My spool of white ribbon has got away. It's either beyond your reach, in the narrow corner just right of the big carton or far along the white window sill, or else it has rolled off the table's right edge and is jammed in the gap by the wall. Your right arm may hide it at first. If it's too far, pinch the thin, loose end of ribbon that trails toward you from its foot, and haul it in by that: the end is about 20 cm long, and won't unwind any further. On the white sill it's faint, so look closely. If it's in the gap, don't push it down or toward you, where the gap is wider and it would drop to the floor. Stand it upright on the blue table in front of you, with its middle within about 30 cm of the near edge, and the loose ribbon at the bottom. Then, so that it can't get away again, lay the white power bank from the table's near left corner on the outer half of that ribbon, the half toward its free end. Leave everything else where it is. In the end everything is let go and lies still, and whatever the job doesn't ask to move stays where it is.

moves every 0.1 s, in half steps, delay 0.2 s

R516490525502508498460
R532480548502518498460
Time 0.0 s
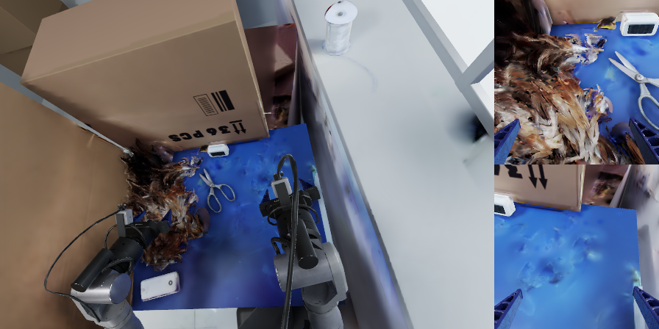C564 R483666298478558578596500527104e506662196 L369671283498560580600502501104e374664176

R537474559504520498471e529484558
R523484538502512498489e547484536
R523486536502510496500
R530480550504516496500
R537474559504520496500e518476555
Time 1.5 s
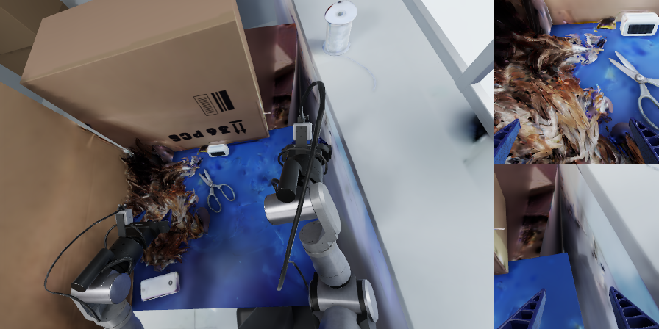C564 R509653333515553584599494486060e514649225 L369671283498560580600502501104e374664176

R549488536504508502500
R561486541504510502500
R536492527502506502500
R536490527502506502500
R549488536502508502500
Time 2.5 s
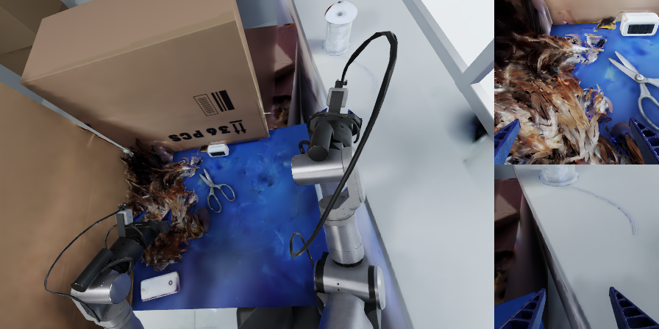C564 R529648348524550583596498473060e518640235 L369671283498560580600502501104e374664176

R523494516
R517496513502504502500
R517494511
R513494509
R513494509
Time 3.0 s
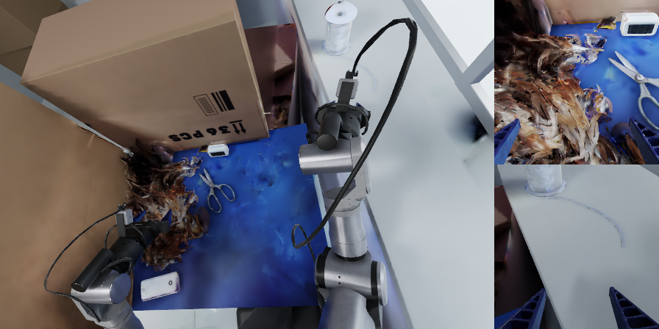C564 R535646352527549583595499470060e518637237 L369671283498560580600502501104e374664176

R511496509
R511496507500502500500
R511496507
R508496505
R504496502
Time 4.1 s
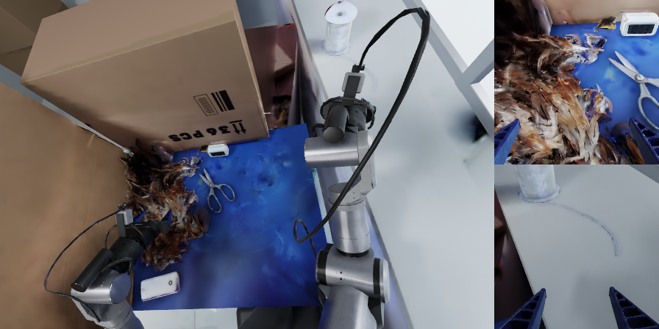C564 R539645355528548584595500469055e519635239 L369671283498560580600502501104e374664176

R539516513
R531514510502500498500
R529510514506500498500
R531510512
R525510508502502500500
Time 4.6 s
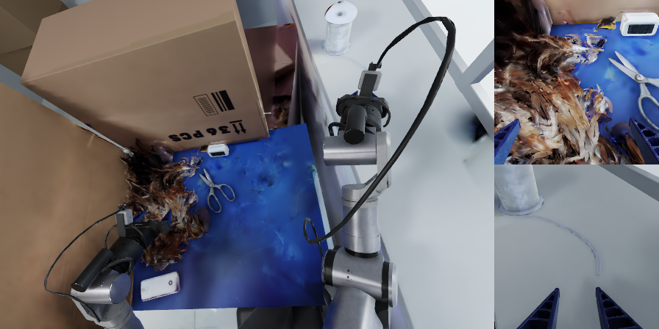C564 R550648361529541587595500468035e522634238 L369671283498560580600502501104e374664176

R519506509
R515504507502500500500
R512504505
R512504505502500498500
R512502505
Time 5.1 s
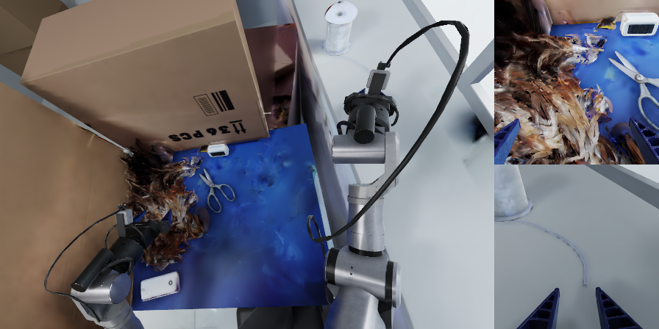C564 R555650362530539587595500468035e523632238 L369671283498560580600502501104e374664176

R512502505502500500500
R508502505
R504502502
hold
hold
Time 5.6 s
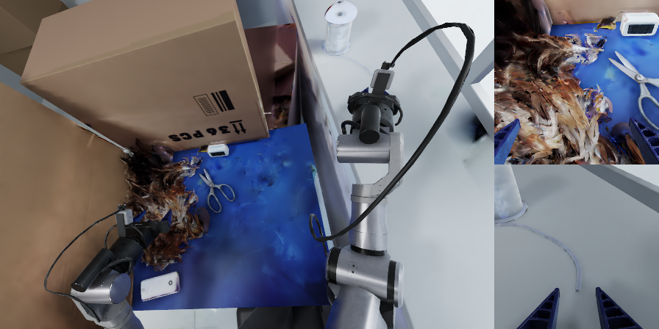C564 R557651363530538588595500468035e524631239 L369671283498560580600502501104e374664176

hold
R507512515
R510520527
R510524523
R508520519
R507518517
R503516514
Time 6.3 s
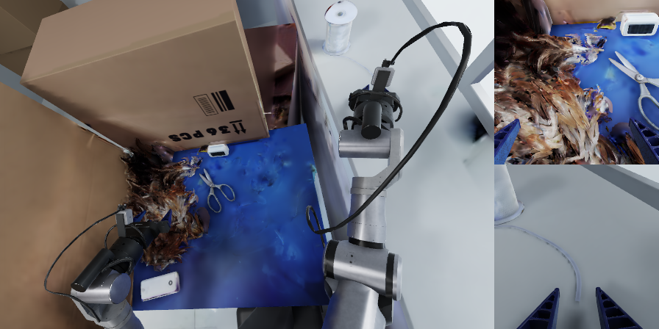C564 R559654368530538588595500468035e522626243 L369671283498560580600502501104e374664176

R503512510
R503510508
R503510508
R502508504
R500508502
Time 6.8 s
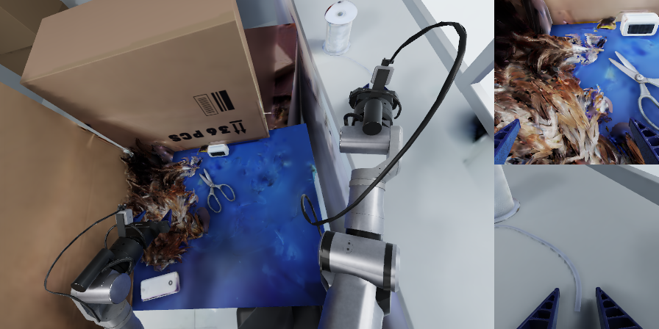C564 R560657372530538588595500468035e520620247 L369671283498560580600502501104e374664176

R500510502
R500510500
R502506498
hold
hold
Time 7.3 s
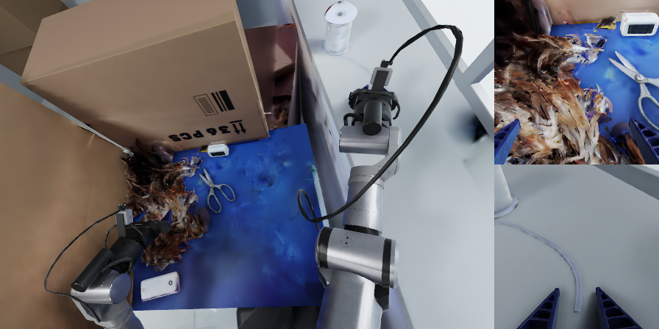C564 R560659372530538588595500468035e519617248 L369671283498560580600502501104e374664176

hold
R500502500500500498465
R500502500500500500465
R500502500500500500479
hold
hold
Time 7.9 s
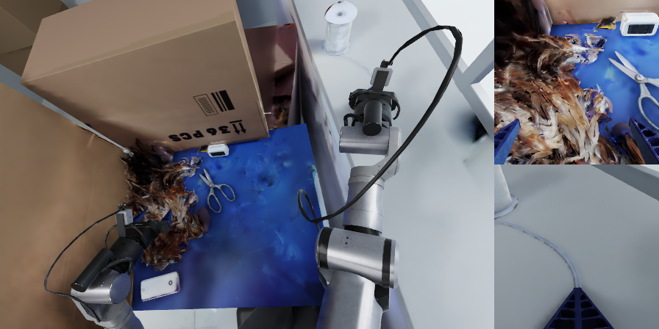C564 R560659372530538588595500468000e519617248 L369671283498560580600502501104e374664176

hold
hold
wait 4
R501492492498500502500
R505482486494500502500
R512476475490498503500
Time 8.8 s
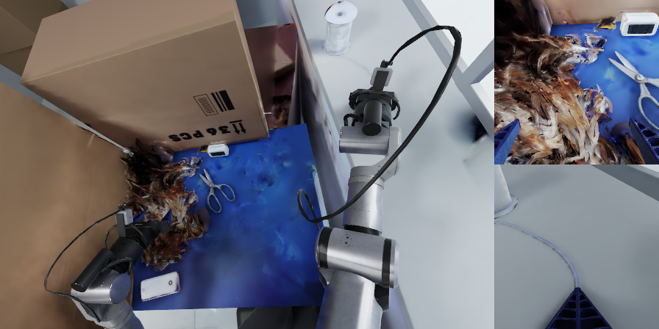C564 R561659371530539587595500468000e521618247 L369671283498560580600502501104e374664176

R517474467488496505500
R525478454484496505500
R526484450480498506500
R519486466488498503500
R514492473490498503500
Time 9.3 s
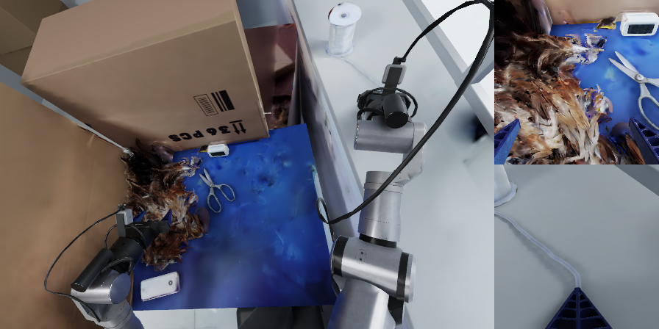C564 R564655361525553581595500470000e527621243 L369671283498560580600502501104e374664176

R512500471488498503500
R514494475492498503500
R510496479494498502500
R511498481494500500500
R507496485496500500500
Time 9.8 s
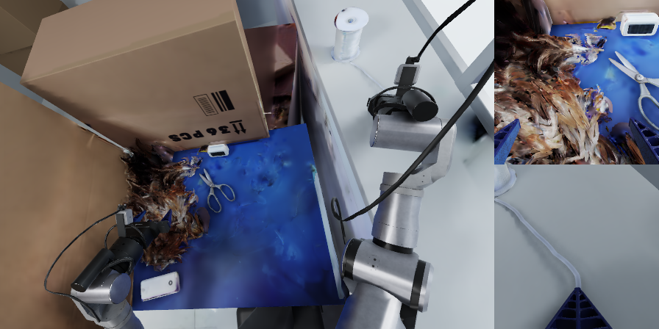C564 R567655354522560577596500472000e531620241 L369671283498560580600502501104e374664176

R505496488496500500500
R507498487496500500500
R507498489496498502500
R507498489
R507496491498500500500
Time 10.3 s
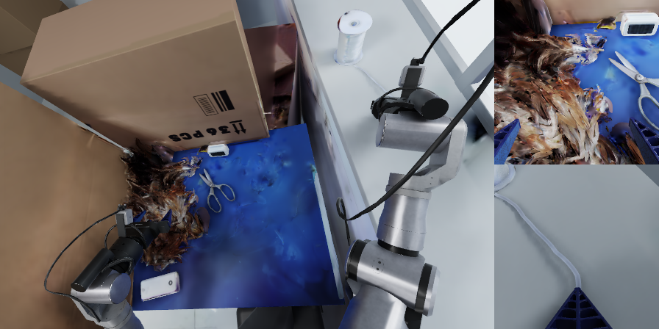C564 R568655351522563574596500472000e532620240 L369671283498560580600502501104e374664176

R502498496
hold
R500496500
hold
hold
hold
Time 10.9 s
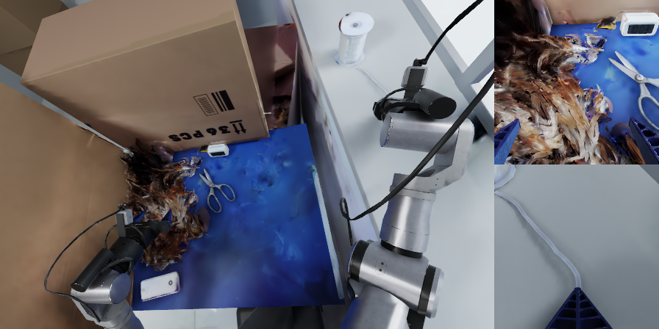C564 R568654350521564574596500473000e533619240 L369671283498560580600502501104e374664176

hold
R510500471490498503500
R517500440480498506500
R522496444482498503500
R514498447486496503500
R511500437484498505500
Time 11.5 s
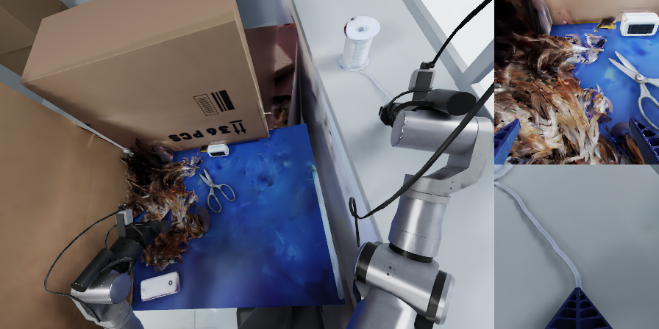C564 R571654341518572567597499474000e537619238 L369671283498560580600502501104e374664176

R513500441486498503500
R506498443488498503500
R503502434488498503500
R503498442492498503500
R496498442494498502500
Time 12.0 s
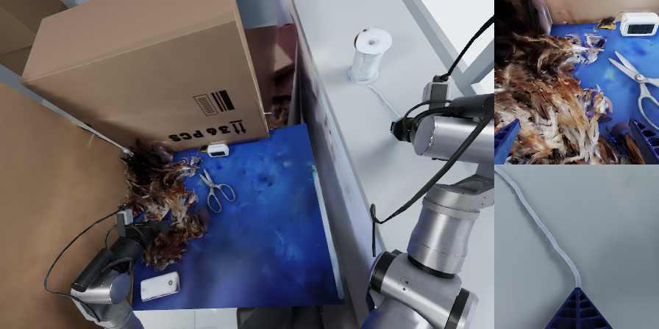C564 R573654325514581557597500476000e542620232 L369671283498560580600502501104e374664176

R487500437494500500500
R488502445494500500500
R472502450e523520454
R462500447502500500500e524524442
R468502450
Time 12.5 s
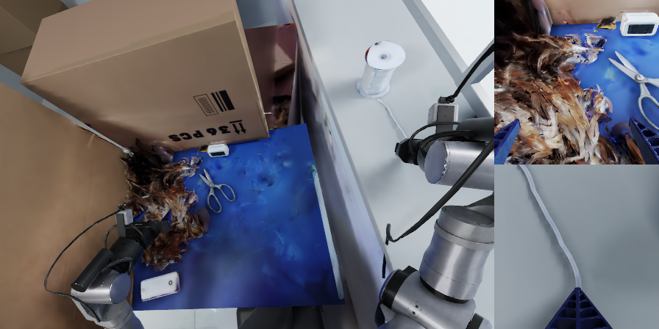C564 R569654310512584554597501476000e546626223 L369671283498560580600502501104e374664176

R453502464504500498500
R438500471506502500500
R444500474e515504465
R443498486504502500500e522490472
R437502491504502496500
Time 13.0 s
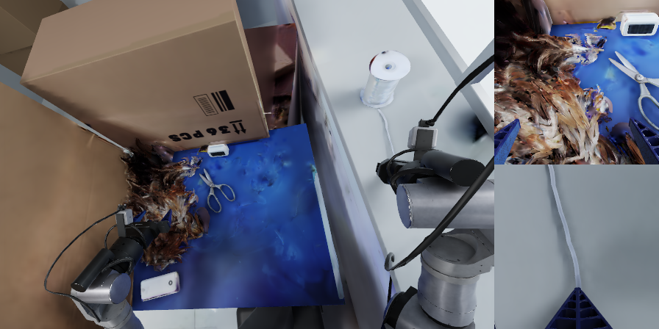C564 R557654301514582556597501475000e548631215 L369671283498560580600502501104e374664176

R435504495
R434502499504500500500e504492502
R430500507506502500500e509484507
R438502505
R437500511504500498500
